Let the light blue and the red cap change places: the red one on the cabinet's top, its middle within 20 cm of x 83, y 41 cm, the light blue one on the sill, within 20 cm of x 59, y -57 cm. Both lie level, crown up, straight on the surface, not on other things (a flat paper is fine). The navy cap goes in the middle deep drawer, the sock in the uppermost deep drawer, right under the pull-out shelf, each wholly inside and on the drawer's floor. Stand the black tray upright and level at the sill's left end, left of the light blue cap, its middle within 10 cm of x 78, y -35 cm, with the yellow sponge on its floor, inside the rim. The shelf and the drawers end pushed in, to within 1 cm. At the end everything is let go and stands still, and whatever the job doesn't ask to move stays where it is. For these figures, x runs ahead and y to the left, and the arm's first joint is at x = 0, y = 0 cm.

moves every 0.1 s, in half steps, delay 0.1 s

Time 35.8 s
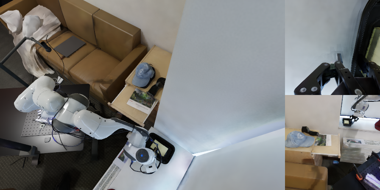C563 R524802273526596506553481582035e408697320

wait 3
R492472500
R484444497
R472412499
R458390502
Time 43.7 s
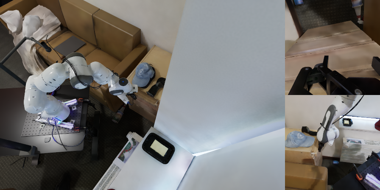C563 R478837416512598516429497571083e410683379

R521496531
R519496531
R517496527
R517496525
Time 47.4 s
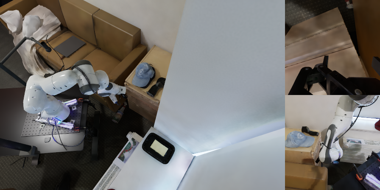C563 R460852432529591531441491581083e415702380

R518488537
R513494533
R505498522
R499500512
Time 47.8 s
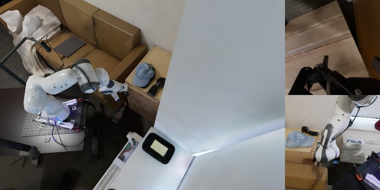C563 R464850438530590532441491581083e415702383

R508500494
R519500481
R525500471
R527500469
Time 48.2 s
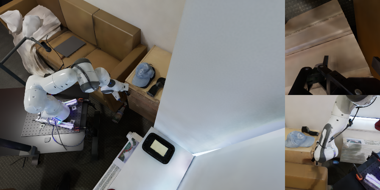C563 R466851438530590531442491581084e415702383

R517498471
R515494471
R514492465498498500500
R512492457
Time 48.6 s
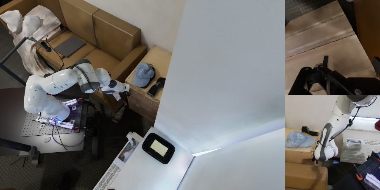C563 R467851437528591531442490581084e415702382

R511492444496500500500
R509492434
R504492420494500502500
R498490406492500504500
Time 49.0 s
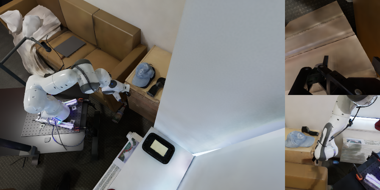C563 R467852437527591531442490581084e415702381

R489490389490500504500
R482488375488502505500
R472486361486502505500
R467484352484502505500
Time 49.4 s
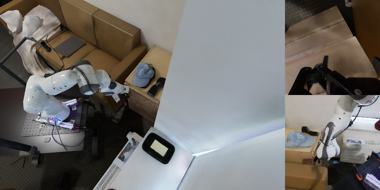C563 R463852432525592530443488581084e416701379

R463484344484502505500
R461482342482500505500
R461480340482500505500
R461478342482500503500
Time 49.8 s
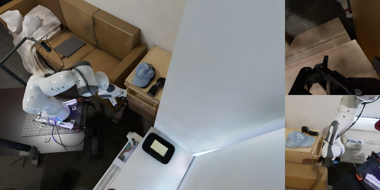C563 R456853421520594527444488582084e416697374

R463476342482500503500
R463474344482500503500
R465474344482502503500
R465472346484502503500
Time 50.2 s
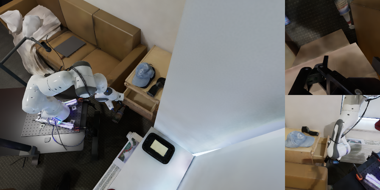C563 R447853407514597521445490583084e416693370

R467472346484502503500
R467472348484500503500
R469470348484500501500
R469470348484502501500
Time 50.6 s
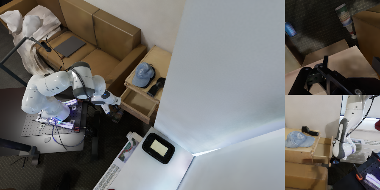C563 R439853395510598516446491584084e415690366

R465470382486502499500
R460468416490500496500
R458466448492498494500
R447464478494498494500
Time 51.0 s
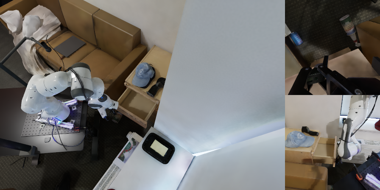C563 R434853385509599512448494585084e415689364

R442450501
R448436510
R465406510
R478380509
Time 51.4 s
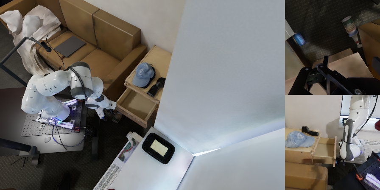C563 R430850385511599510448497585084e413685366

R482368503
R478368501
R470386497
R464406494500498506500
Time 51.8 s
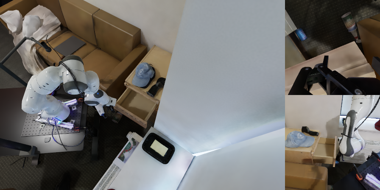C563 R434838387513599511448497585084e409675367

R458434492500498506500
R456454490
R456470490
R458476490
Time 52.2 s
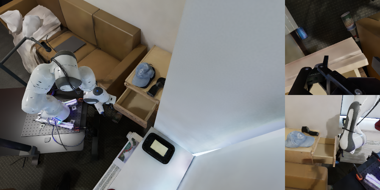C563 R434831387512599511448497585084e403667366

R460480490
R464478490
R468480491
R474484493
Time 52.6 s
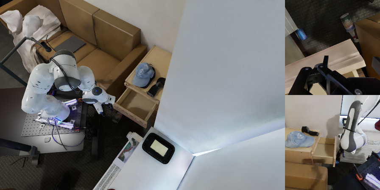C563 R431829387511599511448496585084e402665366

R484490495
R492496498
hold
R502504500
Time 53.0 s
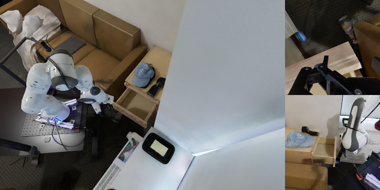C563 R429827386510599511448496585084e401663365

R504506500
R504506500
R504506500
R504506500
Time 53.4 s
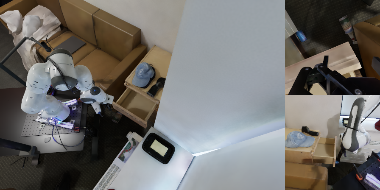C563 R429827386510599511447496585084e400662365

R504506500
R504506502
R504506502
R504506502
R524486509
R541466516
R573430529
R596398540
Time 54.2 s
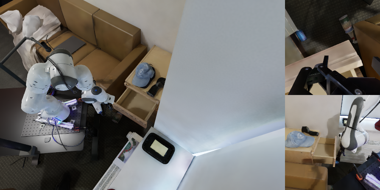C563 R433826387509599511447495585084e398660366

R614370549
R620358552
R624362552
R628374550
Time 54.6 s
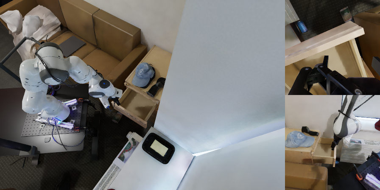C563 R449811394509599512446495584084e390653368

R638398552498500496500
R646420551500496494500
R658448551502492490500
R666472550505490488500
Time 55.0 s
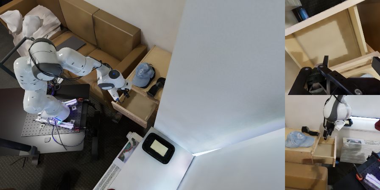C563 R472792404513598514444495583084e386650370

R674498550505486486500
R680518552505484486500
R686526555507484484500
R689528559507484484500
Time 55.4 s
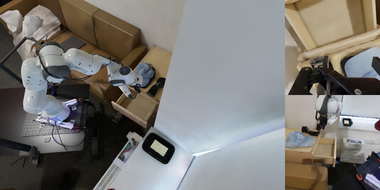C563 R493789410519596519440496580084e393657371

R684526557507484484500
R676524554507484486500
R656520549507486486500
R638518542505488488500
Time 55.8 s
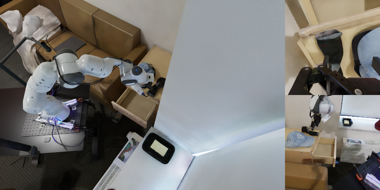C563 R517791418524594525434497575084e405671372

R611516533502490490500
R589514528502492492500
R561510519500494494500
R539508512
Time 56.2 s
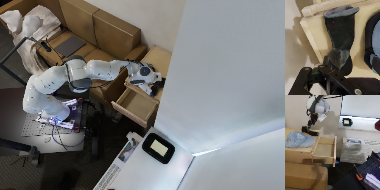C563 R532792423527592529430497572084e412683373

R526506507
R516504505
R512504505
R510504502
